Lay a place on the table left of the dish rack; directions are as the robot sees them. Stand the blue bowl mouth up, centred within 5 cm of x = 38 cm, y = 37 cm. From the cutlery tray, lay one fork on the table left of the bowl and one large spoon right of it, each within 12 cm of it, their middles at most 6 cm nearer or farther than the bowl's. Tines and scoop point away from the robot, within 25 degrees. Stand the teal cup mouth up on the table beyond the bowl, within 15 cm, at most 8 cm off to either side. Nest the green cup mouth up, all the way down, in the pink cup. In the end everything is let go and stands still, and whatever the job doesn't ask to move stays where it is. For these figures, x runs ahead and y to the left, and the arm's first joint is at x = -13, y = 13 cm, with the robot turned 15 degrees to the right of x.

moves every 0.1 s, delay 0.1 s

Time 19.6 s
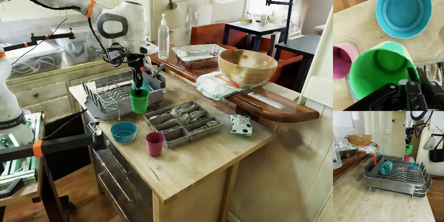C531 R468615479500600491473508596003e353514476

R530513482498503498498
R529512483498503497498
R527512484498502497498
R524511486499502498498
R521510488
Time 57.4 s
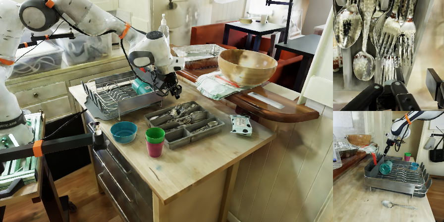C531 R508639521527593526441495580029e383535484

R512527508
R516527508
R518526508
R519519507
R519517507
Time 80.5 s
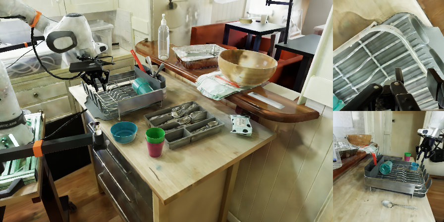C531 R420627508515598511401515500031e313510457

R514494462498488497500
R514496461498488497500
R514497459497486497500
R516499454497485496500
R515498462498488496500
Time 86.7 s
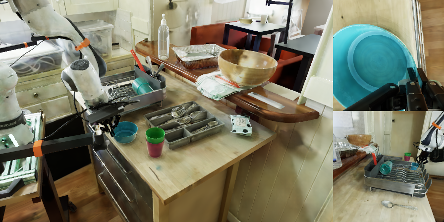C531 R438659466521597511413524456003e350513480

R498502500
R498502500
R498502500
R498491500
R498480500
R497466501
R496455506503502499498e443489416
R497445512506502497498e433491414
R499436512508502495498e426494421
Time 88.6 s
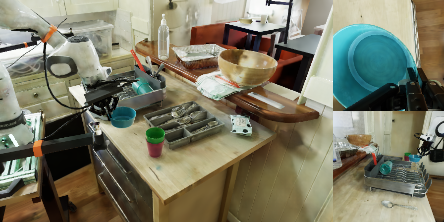C531 R438637466519598509413521455003e327510455

R499496503
R498500502
R498502500
R499502499
R500502498
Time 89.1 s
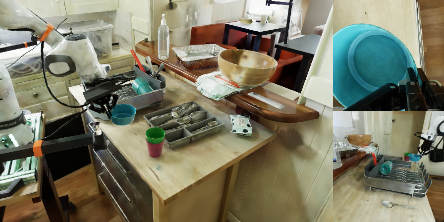C531 R437635467520597510413523456003e325511453

R501501498
R501501498
R501501498
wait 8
R497491509
R493480518
R485467535
R477456548
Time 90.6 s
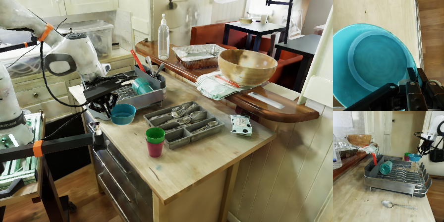C531 R437634469520598509413522455003e324511453

R473458550502501499498
R471464547503501498498
R470472542503501499498
R475482529
R475487529
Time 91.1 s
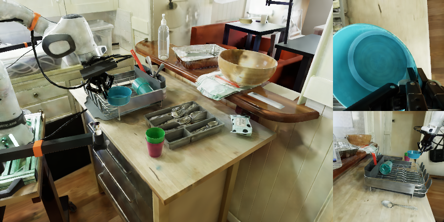C531 R430621488521597510414523455003e312512450

R475490533
R473491539
R477493532
R476495535
R475497538
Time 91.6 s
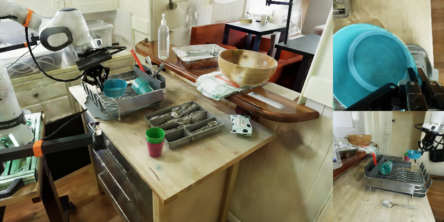C531 R424618499522597510414524455003e308514449

R472497544501501500498
R476498536
R476498537
R475499538503501501498
R473499544503501501498
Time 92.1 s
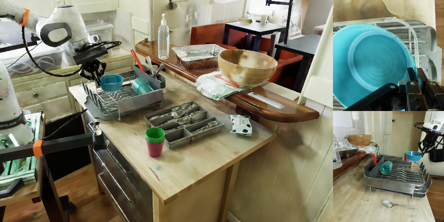C531 R418618511523597509414524454003e307514449

R477499536503501501498
R477499537502501501498
R477500539502502501498
R475500544502502501498
R479501536
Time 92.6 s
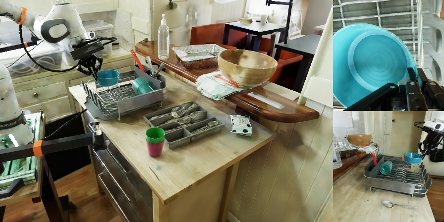C531 R410617525523597510414525455003e307513450

R480502537
R481502539
R479502546
R484501539
R485501541
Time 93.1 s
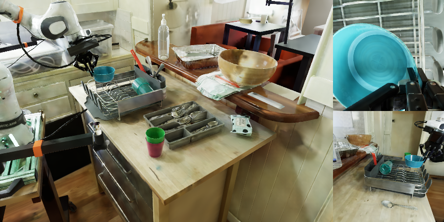C531 R403618536523597510414525455003e308512452

R485501543
R482501549
R485501541
R484501542
R483501544
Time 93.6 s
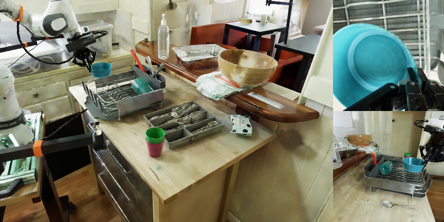C531 R397617549524597510415525455003e312511457

R481501549
R484502541
R483503543502501501498
R482503545
R479502550
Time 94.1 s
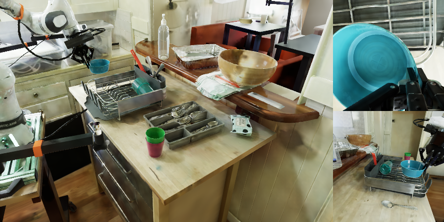C531 R391617563524596511415526455003e316509464

R483502541
R482503542
R482504543
R479504549
R483504540
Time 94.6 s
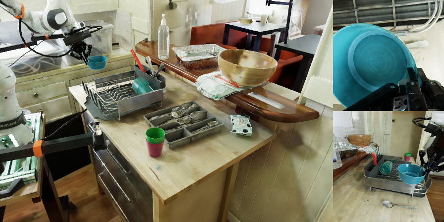C531 R384617576524596512415527455003e319508471

R483511540
R484517539
R482522543
R485518536
R488528530
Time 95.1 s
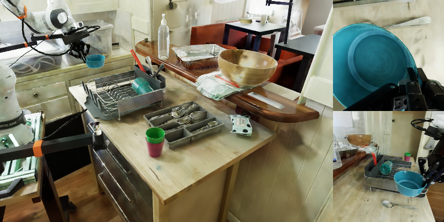C531 R378621588524596511414526455003e324509480

R491536525
R492545522
R492536518
R493539515
R495541512
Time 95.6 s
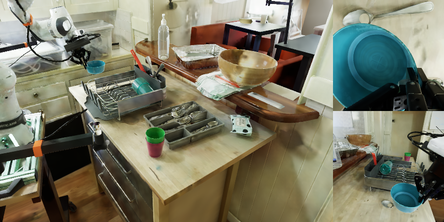C531 R376634593524597511414526455003e331511490

R496545509
R497546507
R498542505
R498536505
R497524505
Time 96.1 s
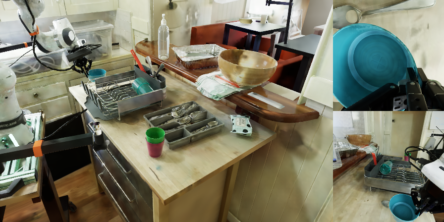C531 R376648594524597511414526455003e337513498

R497519506
R497515506
R497514506
R497512506
R496511506
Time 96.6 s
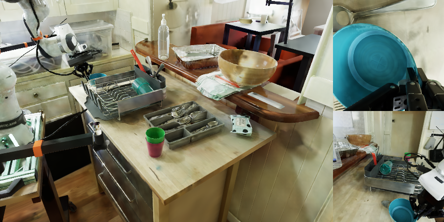C531 R376654594524597511414526455003e340515502

R496511506
R496512506
R497513506
R497512506
R497509506
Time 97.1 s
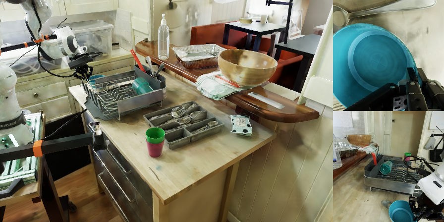C531 R376657594524597511414526455003e341516504

R496506506
R496504506
R496503506
R497503505
R498502503
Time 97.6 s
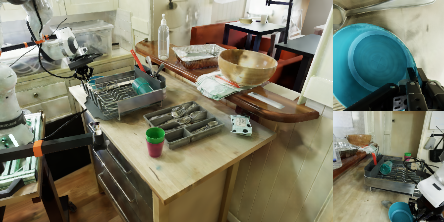C531 R375658595523597511414526456003e342517506

R500502501
hold
hold
hold
hold
R500499500500500500528
